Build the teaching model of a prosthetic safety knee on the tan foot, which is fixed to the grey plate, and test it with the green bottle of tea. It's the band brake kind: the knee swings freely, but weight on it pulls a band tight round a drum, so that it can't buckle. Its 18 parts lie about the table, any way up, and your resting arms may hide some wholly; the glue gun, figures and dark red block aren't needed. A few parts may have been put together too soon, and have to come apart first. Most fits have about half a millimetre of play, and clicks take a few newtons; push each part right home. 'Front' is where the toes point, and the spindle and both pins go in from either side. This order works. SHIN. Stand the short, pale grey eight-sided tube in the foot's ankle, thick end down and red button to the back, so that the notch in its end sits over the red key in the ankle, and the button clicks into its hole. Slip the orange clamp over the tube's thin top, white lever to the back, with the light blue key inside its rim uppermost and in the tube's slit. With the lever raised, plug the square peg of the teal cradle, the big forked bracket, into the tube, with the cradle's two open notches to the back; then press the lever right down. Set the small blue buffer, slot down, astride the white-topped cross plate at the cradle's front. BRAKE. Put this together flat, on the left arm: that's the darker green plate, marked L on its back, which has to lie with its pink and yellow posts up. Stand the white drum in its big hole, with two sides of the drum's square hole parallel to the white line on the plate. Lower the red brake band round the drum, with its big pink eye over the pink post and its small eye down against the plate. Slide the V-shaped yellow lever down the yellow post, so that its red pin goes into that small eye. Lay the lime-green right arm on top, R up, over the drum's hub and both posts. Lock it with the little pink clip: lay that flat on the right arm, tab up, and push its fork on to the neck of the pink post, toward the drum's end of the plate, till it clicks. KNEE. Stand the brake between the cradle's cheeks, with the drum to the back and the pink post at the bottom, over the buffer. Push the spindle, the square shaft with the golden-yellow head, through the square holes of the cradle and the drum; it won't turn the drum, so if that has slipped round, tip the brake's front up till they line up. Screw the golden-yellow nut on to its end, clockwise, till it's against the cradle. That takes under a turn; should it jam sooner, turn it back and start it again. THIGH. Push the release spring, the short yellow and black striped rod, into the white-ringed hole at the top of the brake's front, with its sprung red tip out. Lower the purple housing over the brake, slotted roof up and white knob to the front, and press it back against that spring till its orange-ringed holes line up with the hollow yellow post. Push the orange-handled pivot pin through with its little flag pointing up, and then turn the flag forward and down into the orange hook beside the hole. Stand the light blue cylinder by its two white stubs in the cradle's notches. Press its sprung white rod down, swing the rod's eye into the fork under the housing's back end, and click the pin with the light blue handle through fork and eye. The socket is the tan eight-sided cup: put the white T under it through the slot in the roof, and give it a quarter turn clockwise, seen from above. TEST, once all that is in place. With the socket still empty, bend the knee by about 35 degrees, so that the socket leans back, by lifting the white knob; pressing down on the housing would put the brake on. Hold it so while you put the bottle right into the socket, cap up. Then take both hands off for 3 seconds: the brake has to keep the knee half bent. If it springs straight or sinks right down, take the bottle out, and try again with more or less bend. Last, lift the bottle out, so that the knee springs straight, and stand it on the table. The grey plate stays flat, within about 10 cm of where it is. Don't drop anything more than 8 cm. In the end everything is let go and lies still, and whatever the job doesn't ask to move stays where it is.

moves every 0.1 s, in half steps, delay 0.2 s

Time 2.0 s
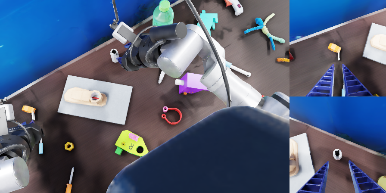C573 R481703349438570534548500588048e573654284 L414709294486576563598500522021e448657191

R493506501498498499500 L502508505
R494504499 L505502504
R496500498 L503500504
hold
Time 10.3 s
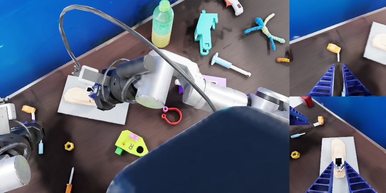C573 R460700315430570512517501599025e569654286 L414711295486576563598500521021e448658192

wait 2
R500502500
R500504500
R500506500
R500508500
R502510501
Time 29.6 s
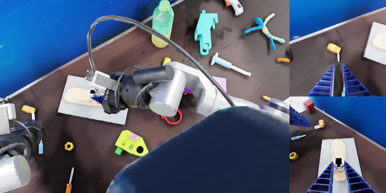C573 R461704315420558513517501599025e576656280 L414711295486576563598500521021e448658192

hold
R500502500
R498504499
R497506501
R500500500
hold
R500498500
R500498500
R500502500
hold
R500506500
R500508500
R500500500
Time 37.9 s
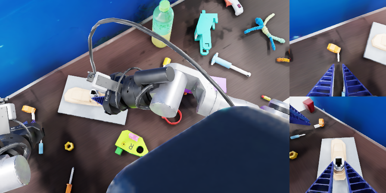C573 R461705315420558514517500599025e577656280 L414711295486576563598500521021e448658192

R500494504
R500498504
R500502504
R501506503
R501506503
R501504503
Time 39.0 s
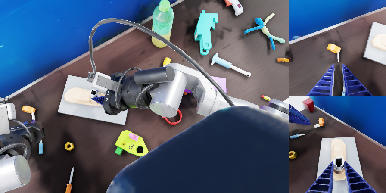C573 R461706315420558513517501599025e577656280 L414711295486576563598500521021e448658192

hold
R500502500
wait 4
R498498499500500500514
R498496499500500500512
R498498499500500500510
R496494500
R494492499
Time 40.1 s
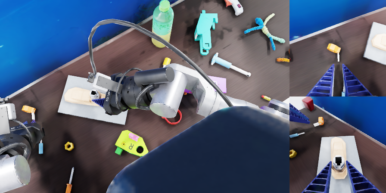C573 R462706314420559513517501599035e577656280 L414711295486576563598500521021e448658192

R494492499
R494492499
R496494500
R497496501
R497496501
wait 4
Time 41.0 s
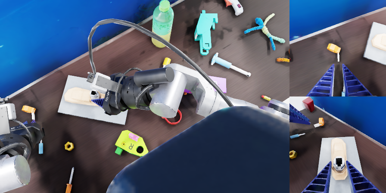C573 R461706314420559513517501599035e576656280 L414711295486576563598500521021e448657192

L498512508498504499500
L498522514497506501500
L496522513497506501500
L497514505
L497510507
L498510508
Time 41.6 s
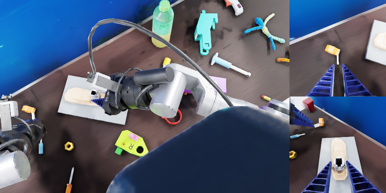C573 R461706314420559513517501599035e576656280 L414715297488577563598500518021e447657194

L497510510
L500510509
L500510509
L500510509
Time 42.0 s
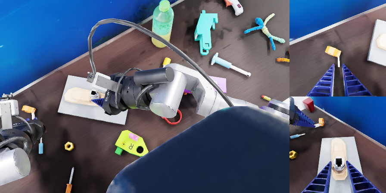C573 R461706314420559513517501599035e576656280 L414716298488577562598500518021e447657196

L499508506
L500504504500500500479
L501502503500500500479e493496497
L499500502502500501491e491496496
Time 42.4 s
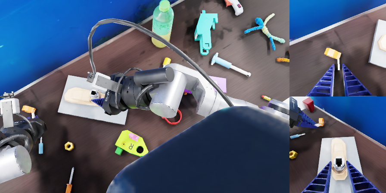C573 R461706314420559513517501599035e576656280 L413718299489577562598500518015e447657197

hold
hold
hold
hold
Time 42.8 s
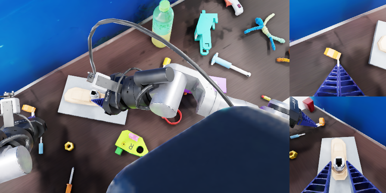C573 R461706314420559513517501599035e577656280 L413718300488577563598500518003e446656197

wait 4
R517486497497500501500
R537472493
R545472490487502500500
R538474485478502500500
R532474489471504501513 L505476498
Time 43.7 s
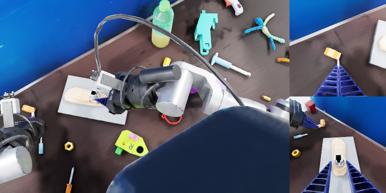C573 R465702313419558512517504598035e581655280 L413718300488577563598500518004e446656197

R529476485465504503513 L510452498501502498497
R526478488465504503508 L532446498507508499497
R527482491469504501500 L550454493512510499497
R520488494478504500500 L549472490508508497497
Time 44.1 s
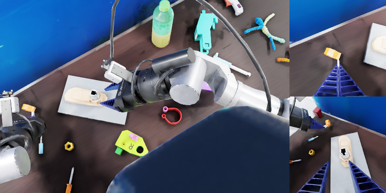C573 R471696310418557500518526595047e586653283 L416712300490576564599499516004e446656195

R518490495479504501500 L552476494510510498497
R518490491478502500500 L562474492512512497497
R520488492476504500500 L571474490513512495497
R513494495483502499500 L547482494510508498497
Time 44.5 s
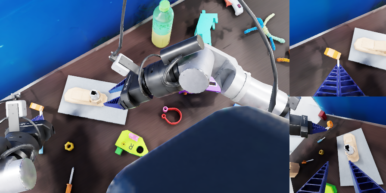C573 R474692308417555492520543588047e589651284 L426706298496571570599497510004e448657189

R515494496484502501500 L549482495510510498497
R517490493479502501500 L562476492511512496497
R521490492478504500500 L571474490513512495497
R516494494485502499500 L547482494510508498497
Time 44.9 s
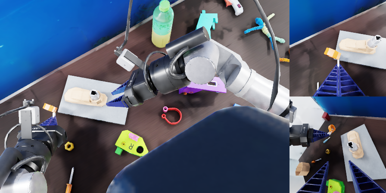C573 R476689306416552486520554582047e590650285 L435703297501567575600495503004e452658183

R516494494483502499500 L547482494508508497497
R516490490478502500500 L561474494512510497497
R519488493475504501500 L571472490513512495497
R515496496485502499500 L550482493509510495497
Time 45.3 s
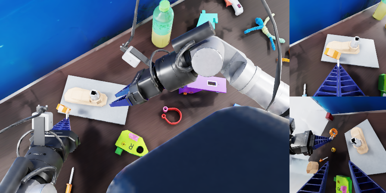C573 R479686304415549480520566572047e592650285 L448698295509560579600493494004e456658176

R515496496485502499500 L547482494510510498497
R516490490478502500500 L557478492512510499497
R520488490475504501500 L572474488513512495497
R516494494484502501500 L547480494509508495497
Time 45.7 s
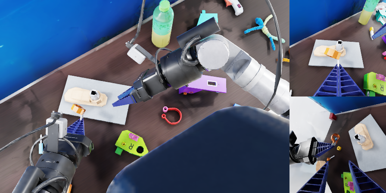C573 R481683303414544474520576562047e593649284 L460693293516553583599491486004e459657171

R512498494485502499500 L544484492508508497497
R510494494485502499500 L546482493510510498497
R511494492485502499500 L548484492508508497497
R508498493487502500500 L538486494507506499497
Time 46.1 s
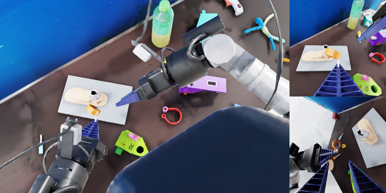C573 R484681301413539471520583552047e593649284 L471689291523547585597490479004e462656167

R507500495489500499500 L531486495507506499497
R505500494492500498500 L523490498505504498497
R496502494494500499500 L510496498
R491504491494500499500 L504498500
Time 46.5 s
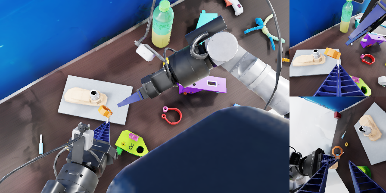C573 R485680300413537468520587545047e594650283 L478687290528542586596490474004e463655165

R490504489e486510491
R490504489496500500500e487510489
R490504493495502502500
R492506494
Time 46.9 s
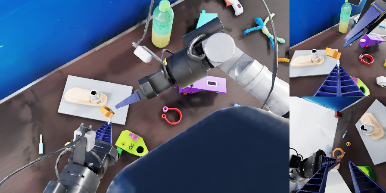C573 R483680299413536467520588542047e592651283 L479687290528542586596489474004e463655164

R493506492496500500500
R495504493
R498504495
R500502496
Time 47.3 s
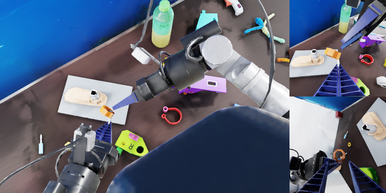C573 R482680298412534467520589540047e591652282 L479686290528541586596490474004e463655164

R500502496
R500502496
R502504496
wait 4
R489506495
R479512492
R477512493
R487506498
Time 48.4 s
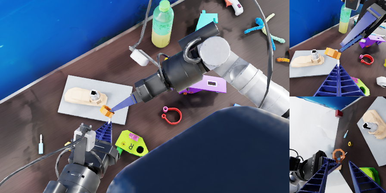C573 R480681297412534466520590539047e590652281 L479686290528541587596490474004e463655164

R489504499
R487504500
R486504498
R487504498
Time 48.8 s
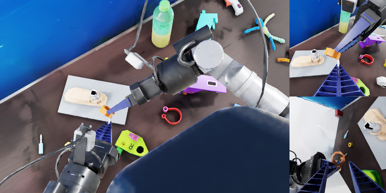C573 R478683296412534466520590539047e588653281 L479686290528541587596490474004e463655164

R489504499
R487502500
R490502502
R495500502500500500460
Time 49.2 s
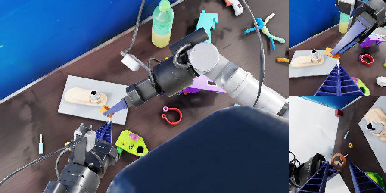C573 R476684295412534466520590539047e586653281 L479686290528541587596490474004e463655164

R498500504501500498460
R499500502501500498465
R499500502502500501470
R499500502502500501470
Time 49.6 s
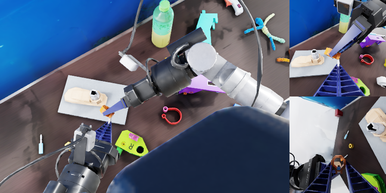C573 R474684295412534466520590539031e585654281 L479686290528541587596490474003e463655164

R499500502500502500470
hold
hold
hold
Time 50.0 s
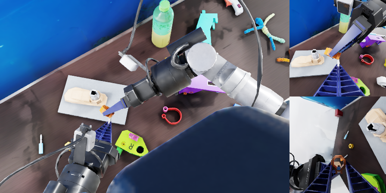C573 R474684295412534466520590539031e585654281 L479686290528541587596490474003e463655164

hold
L500500500500500500514
L500500500500500500506
hold
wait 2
